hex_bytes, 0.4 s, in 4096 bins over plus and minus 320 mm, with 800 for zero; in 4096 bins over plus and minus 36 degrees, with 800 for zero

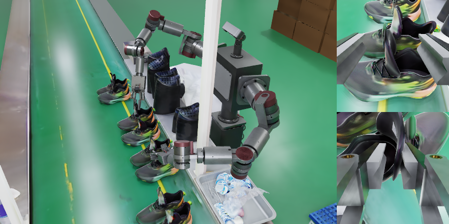R -197 1105 1668, -9 93 -35, -98 -3 17, 15. L -46 1071 1219, -29 50 82, 93 -6 37, 59. Camera 1267, 0 56 83, 100 0 0

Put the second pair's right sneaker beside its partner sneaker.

7FF7FD828800800800FFF800800800800800800474
